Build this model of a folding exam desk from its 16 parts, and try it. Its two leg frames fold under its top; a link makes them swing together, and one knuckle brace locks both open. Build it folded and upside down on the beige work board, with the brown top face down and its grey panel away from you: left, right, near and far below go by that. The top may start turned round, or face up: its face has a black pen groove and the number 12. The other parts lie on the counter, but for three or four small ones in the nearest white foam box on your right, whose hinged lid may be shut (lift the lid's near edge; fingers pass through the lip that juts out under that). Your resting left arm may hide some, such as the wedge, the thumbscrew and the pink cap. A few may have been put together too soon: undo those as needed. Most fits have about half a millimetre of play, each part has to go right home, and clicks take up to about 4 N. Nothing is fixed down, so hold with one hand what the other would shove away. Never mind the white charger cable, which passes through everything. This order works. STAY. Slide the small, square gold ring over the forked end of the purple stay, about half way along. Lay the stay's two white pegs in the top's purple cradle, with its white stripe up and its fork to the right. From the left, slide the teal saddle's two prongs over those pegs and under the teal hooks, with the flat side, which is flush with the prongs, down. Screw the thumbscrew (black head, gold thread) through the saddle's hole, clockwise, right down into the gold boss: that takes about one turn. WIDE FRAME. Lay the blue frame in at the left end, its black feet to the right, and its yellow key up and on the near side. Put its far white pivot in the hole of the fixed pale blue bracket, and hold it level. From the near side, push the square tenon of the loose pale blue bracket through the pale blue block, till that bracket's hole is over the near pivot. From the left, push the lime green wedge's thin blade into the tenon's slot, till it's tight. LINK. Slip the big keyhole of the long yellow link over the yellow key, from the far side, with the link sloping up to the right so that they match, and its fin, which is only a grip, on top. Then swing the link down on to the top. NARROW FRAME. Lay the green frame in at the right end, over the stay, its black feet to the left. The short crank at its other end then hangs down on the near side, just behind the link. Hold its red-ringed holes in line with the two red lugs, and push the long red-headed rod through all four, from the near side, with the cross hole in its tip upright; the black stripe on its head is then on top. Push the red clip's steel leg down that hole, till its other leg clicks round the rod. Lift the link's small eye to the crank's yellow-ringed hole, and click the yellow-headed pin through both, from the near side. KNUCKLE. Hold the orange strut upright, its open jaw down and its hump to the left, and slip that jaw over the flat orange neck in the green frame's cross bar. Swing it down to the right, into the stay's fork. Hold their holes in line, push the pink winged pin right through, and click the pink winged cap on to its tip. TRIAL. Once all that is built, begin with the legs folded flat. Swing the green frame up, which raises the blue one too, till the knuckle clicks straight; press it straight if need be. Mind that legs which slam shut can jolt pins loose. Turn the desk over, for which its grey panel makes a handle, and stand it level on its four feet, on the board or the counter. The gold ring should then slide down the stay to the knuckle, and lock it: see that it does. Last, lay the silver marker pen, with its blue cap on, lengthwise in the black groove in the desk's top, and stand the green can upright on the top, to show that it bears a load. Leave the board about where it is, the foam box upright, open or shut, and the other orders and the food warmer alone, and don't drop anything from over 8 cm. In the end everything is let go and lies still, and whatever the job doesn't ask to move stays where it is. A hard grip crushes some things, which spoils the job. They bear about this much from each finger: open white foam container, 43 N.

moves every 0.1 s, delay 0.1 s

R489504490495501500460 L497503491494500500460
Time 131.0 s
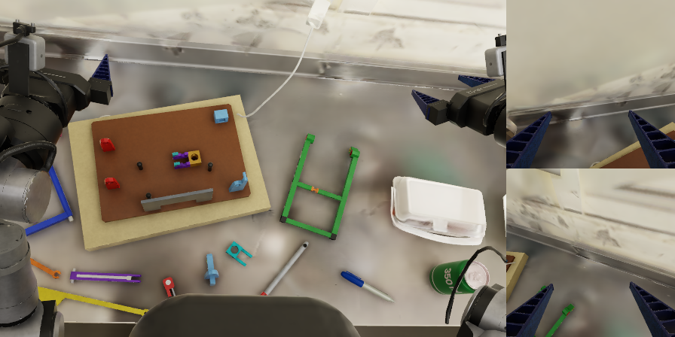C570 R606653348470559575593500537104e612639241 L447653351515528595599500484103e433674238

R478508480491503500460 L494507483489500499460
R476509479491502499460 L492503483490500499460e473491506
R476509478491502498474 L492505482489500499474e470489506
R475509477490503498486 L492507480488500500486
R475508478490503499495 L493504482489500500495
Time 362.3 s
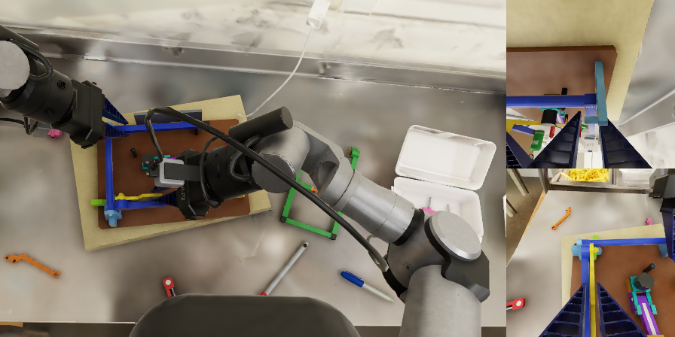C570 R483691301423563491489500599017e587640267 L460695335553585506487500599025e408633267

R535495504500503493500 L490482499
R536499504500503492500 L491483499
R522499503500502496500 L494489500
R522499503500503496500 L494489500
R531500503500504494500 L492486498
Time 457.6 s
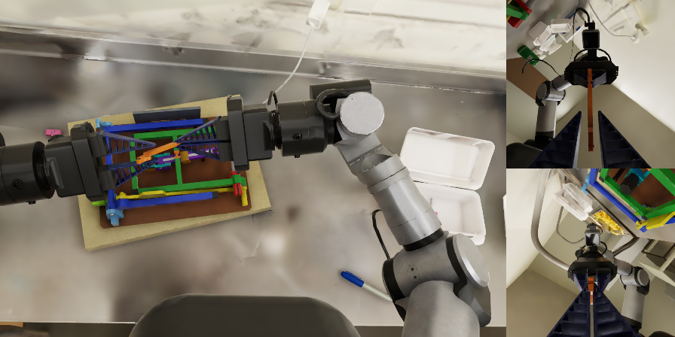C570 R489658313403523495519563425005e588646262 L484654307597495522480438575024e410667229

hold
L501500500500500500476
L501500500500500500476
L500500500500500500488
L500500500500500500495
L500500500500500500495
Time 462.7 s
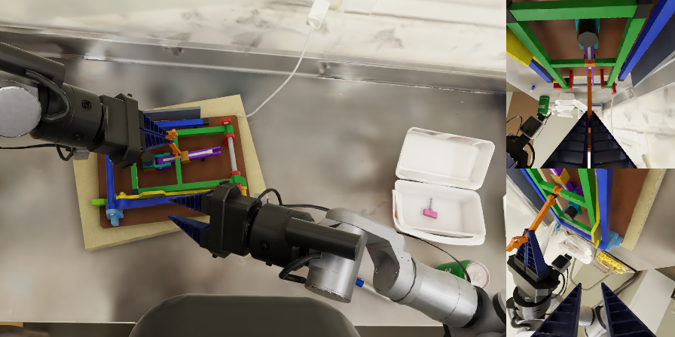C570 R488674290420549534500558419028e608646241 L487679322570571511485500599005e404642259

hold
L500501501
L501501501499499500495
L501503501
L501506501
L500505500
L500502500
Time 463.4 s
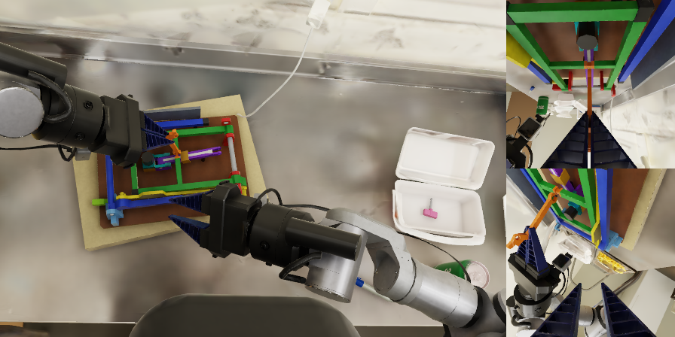C570 R488674290420549534500558419028e608646241 L487681322569571511484501599005e404642259

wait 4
L501501500
L501502500
L500504500
L500505500
L500506500
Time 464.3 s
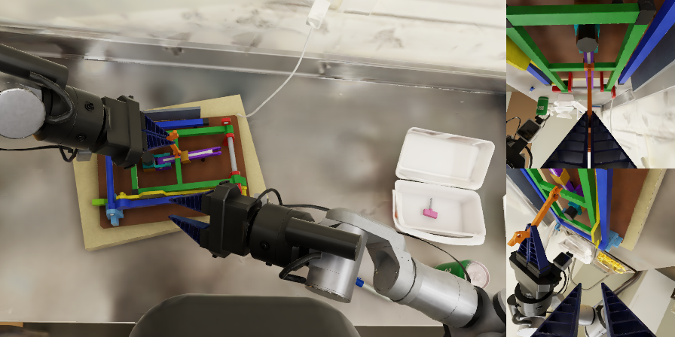C570 R488674290420549534500558419028e608646241 L488682323569571511484500599005e405643259

L500507500
L499508499
L500509499
L500505500
L500502500
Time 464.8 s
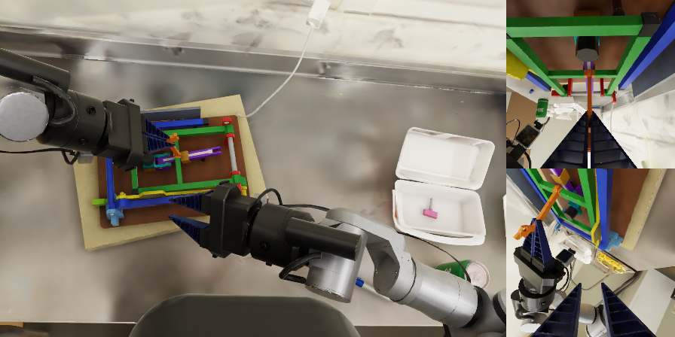C570 R488674290420549534500558419028e608646241 L488684323570571511484500599005e406643260

L500500500
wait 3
L503500500499500506495
L506500501498500512495
L504500500499501508495
L504500500499501507495
L505501501498500511495
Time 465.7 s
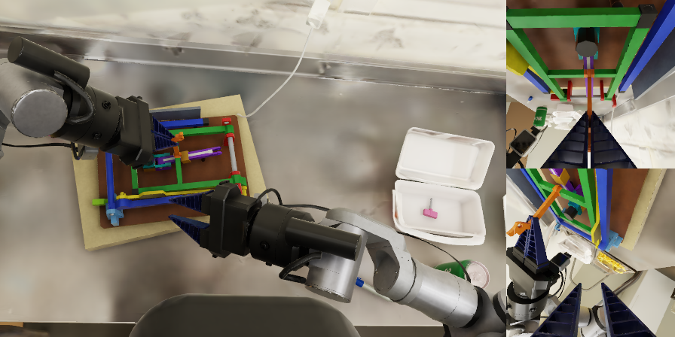C570 R488674290420549534500558419028e608646241 L489684323560579510483501599005e408640264

L505501501499501509495
L504501501499501508495
L504501501498500511495
L504501500498500509495
L502500500499500503495
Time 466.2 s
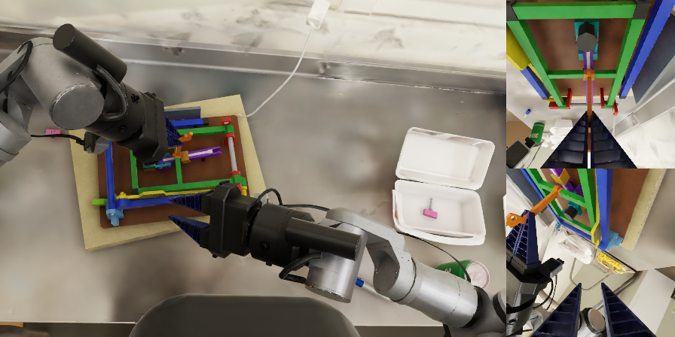C570 R488674290420549534500558419028e608646241 L492684323545589507484500599005e414635270

hold
hold
hold
L506502501500500500509
L512504502
L515506502
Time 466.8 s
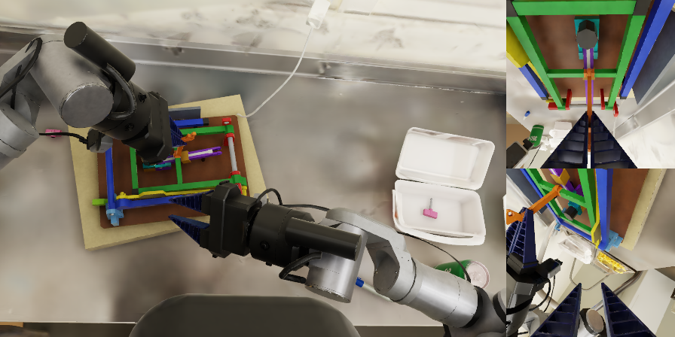C570 R488674290420549534500558419028e608646241 L495685324545589507484500599006e417635272

L513507503
L512508503
L511509502
L509510501
L507509501
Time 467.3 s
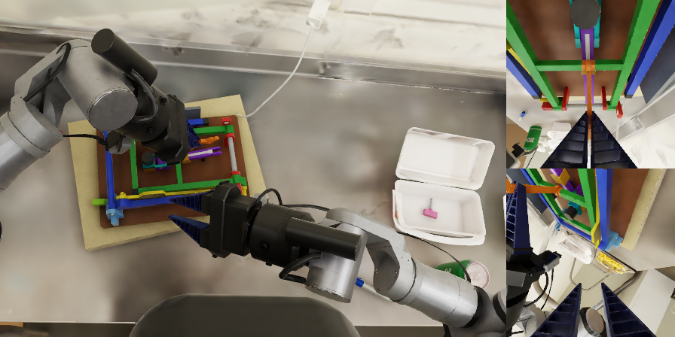C570 R488674290420549534500558419028e608646241 L500689325545589507484500599006e421637273

L506508501
L503505501
L502504500
L502505501
L503507501
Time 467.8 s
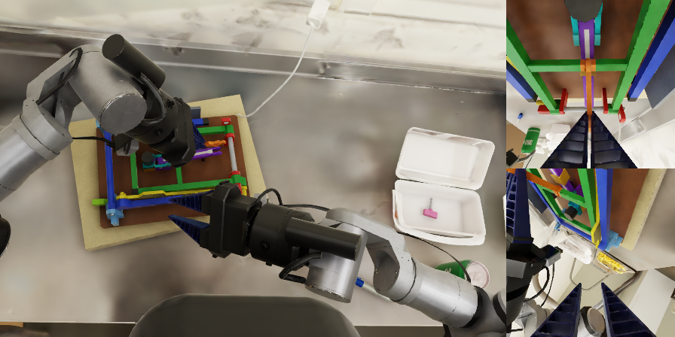C570 R488674290420549534500558419028e608646241 L503692325545589507484500599006e423638273

L503508500
L502506500
L501503500
hold
hold
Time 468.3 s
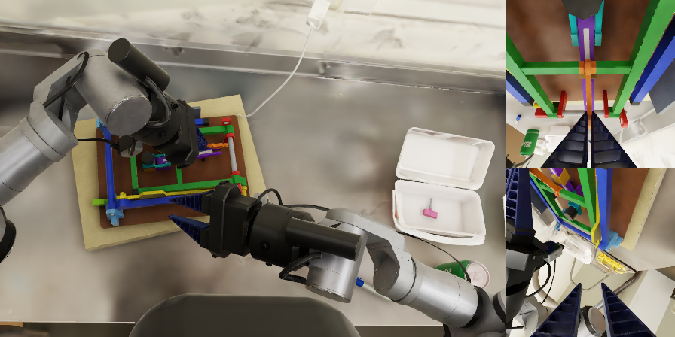C570 R488674290420549534500558419028e608646241 L503693325545589507484501599006e424639273

hold
L500502499
L501503499
L501504499
L501505499
L501506499
L501506499
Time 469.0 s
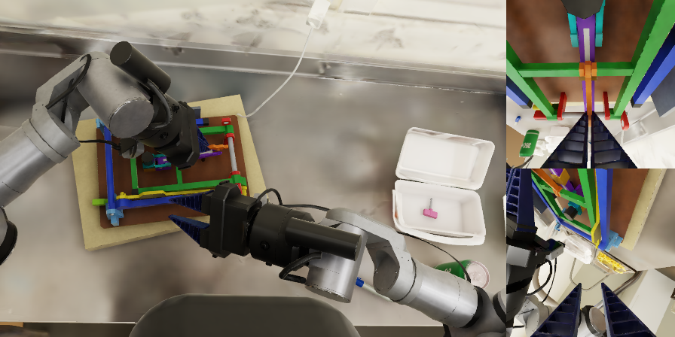C570 R488674290420549534500558419028e608646241 L504695325545589507484500599006e425640273

L500504500
hold
hold
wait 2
R515499502497501496500
R530498504495502492500
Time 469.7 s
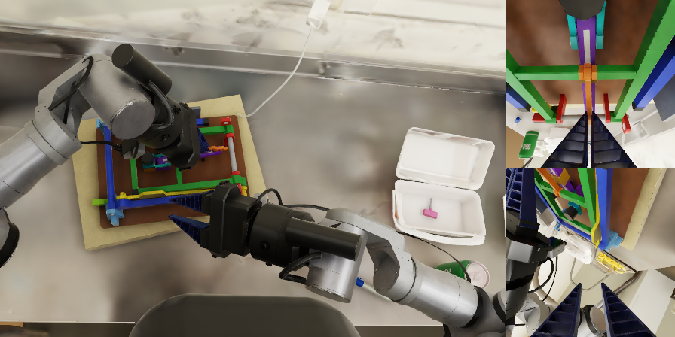C570 R492675291422553533502555416028e610642241 L504696325545589507484500599006e425640273

R535495507495502491500
R521496504497501495500
R522496505498501495500
R530496503495502493500
R536495507495503491500e512472494
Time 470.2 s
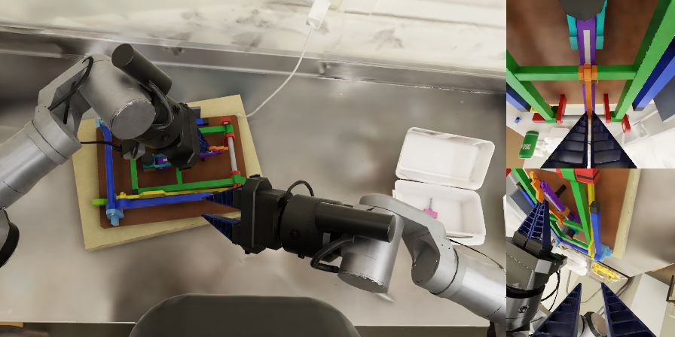C570 R508673292431565530505546411028e617628240 L504696325545589507484500599006e425640273

R522496504497502494500e506486496
R523497506497502494500
R531497504495502492500
R537495509496504491500
R523497506497503495500
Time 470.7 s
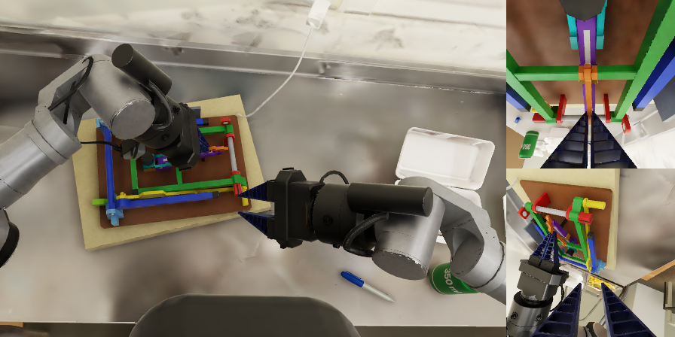C570 R521672293440575527507538408028e621617237 L504696325545589507484500599006e425640273

R523497506497502494500
R531497505495503492500
R536495508496504491500
R523497506498502494500
R523496506497502494500
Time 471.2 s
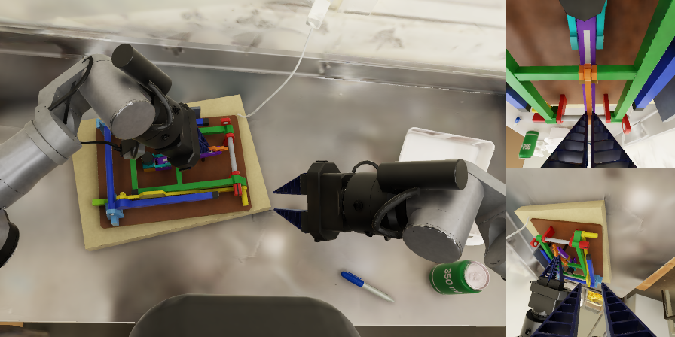C570 R536671294452585523507530405028e622608235 L504696325545589507484500599006e425640273

R531496505496503493500
R537495508496504491500
R524497505497503494500
R523496506498503495500
R531496505496503492500
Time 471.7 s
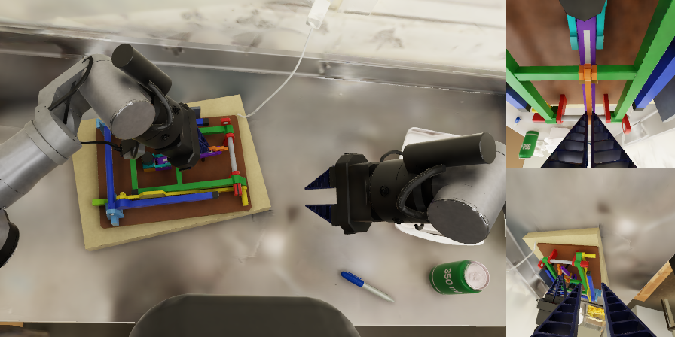C570 R550670296463591519506523403028e622603234 L504696325545589507484500599006e425640273

R536495507496504491500
R522496505498503495500
R523497504497503494500
R531497504496504492500
R535497507497504491500
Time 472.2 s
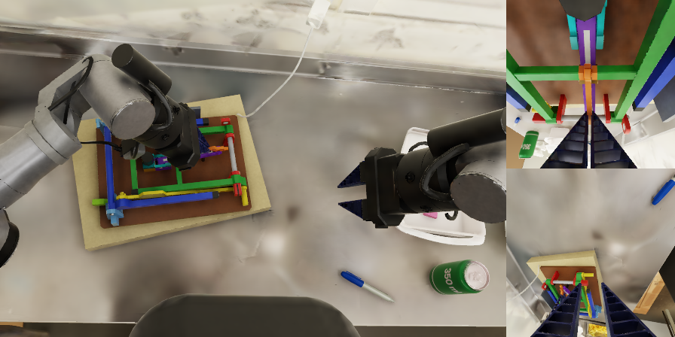C570 R565668297477596514502515401028e622601234 L504696325545589507484500599006e425640273

R523498505498503494500
R523502505498503494500
R530506505497503492500
R535507505496504491500
R521504504497503495500
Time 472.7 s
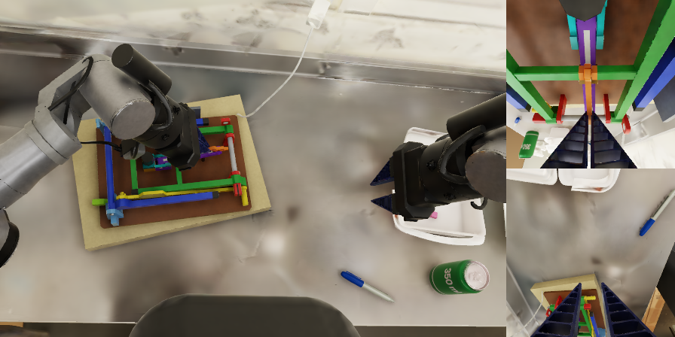C570 R581670299492599509498509400028e622601236 L504696325545589507484500599006e425640273

R519509504498503494500
R526516504498503492500
R530519503496504491500
R519513502497503494500e498510506
R515515503498503494500
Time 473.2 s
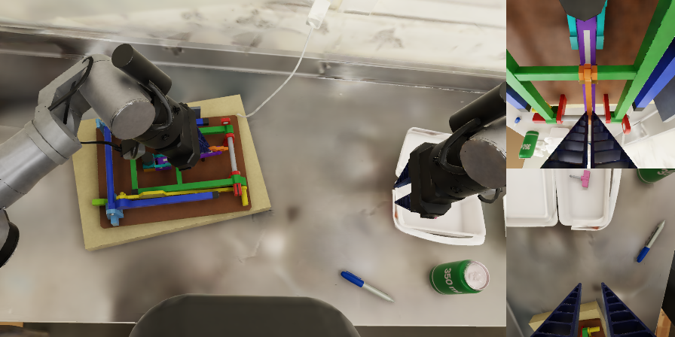C570 R593676300505600504494505400028e621605239 L504696325545589507484500599006e425640273

R522522503498504492500
R525527502497504491500
R516518501497503494500
R514518501497503494500
R520522504498503492500
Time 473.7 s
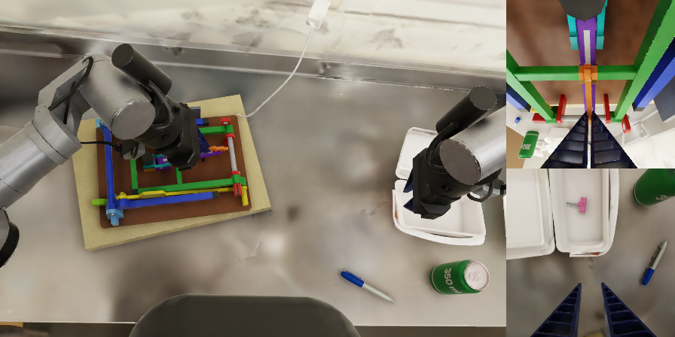C570 R605687301521598499488502401028e619611243 L504696325545589507484500599006e425640273

R523527502497504491500
R515518501498503494500
R515518501498503494500
R521523503499503491500
R522526501498504491500
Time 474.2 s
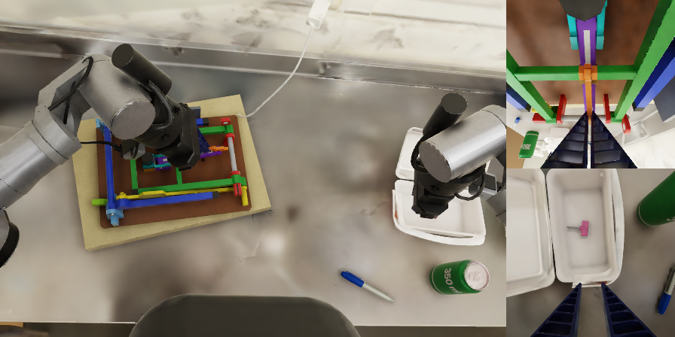C570 R614697302534594495483501401028e617616246 L504696325545589507484500599006e425640273

R515518501498503494500
R513515501499502495500e494504508
R512514502499502495500e495503507
R512513501499502495500
R509510502500501496500
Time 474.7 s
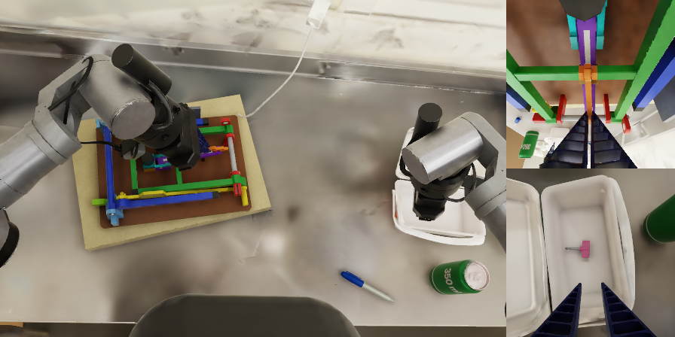C570 R622706302543590491479500402028e614620250 L504696325545589507484500599006e425640273

R507508502500501497500
R505508501499501498500
R504507501499501498500
R504506502500501498500
R504505502500501498500
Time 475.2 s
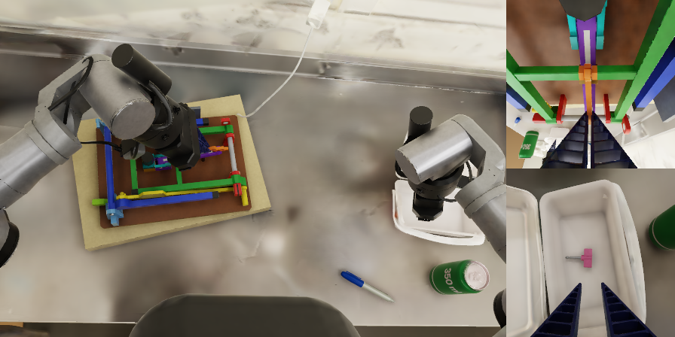C570 R625709303547588489477500403028e612623251 L504696325545589507484500599006e425640273

R505506501500501498500
R503504501
hold
hold
hold
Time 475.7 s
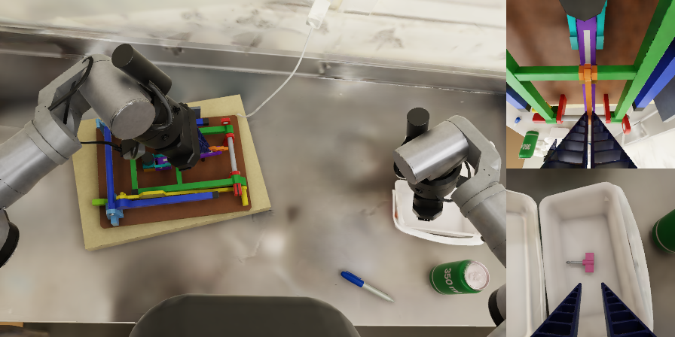C570 R626710303548587489476500403028e612624252 L504696325545589507484500599006e425640273

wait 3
R503506500500501500500
R506511501500503500500
R508511499499504499500
R506507499
R504506500
R503506500
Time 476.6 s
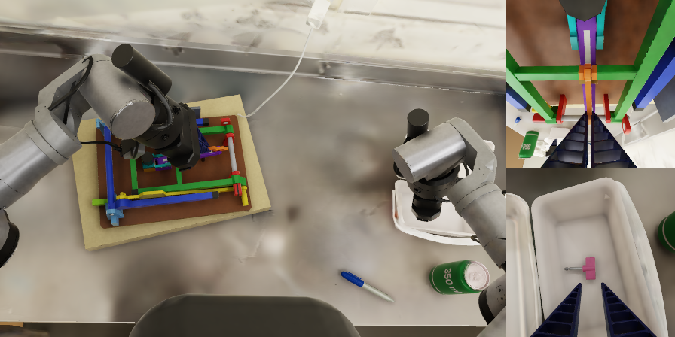C570 R629715303548587487473500404028e610627253 L504696325545589507484500599006e425640273

R503507498
R504506498
R503504499
R502503499
R502504499
